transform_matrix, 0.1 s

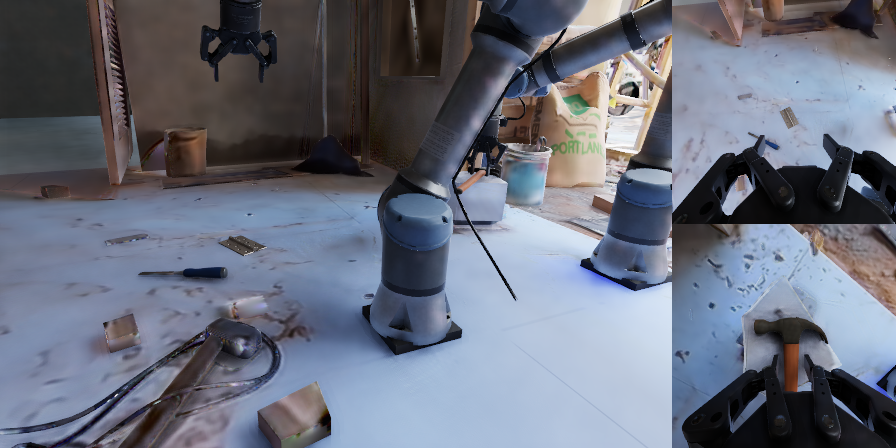R 428 -199 166, 0 0 -100, -82 -57 0, 41. L 369 529 436, 47 2 -88, 0 -100 -3, 87. Camera -551 666 447, 87 -34 -35, -36 -93 0
right matrix: 0.573 -0.820 -0.001 0.428 -0.820 -0.573 0.000 -0.199 -0.001 0.001 -1.000 0.166; gripper: 0.041
left matrix: 0.880 0.002 0.474 0.369 -0.011 -1.000 0.024 0.529 0.474 -0.027 -0.880 0.436; gripper: 0.087

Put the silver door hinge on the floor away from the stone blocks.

right matrix: 0.573 -0.820 0.000 0.428 -0.820 -0.573 0.001 -0.199 -0.001 -0.001 -1.000 0.216; gripper: 0.042
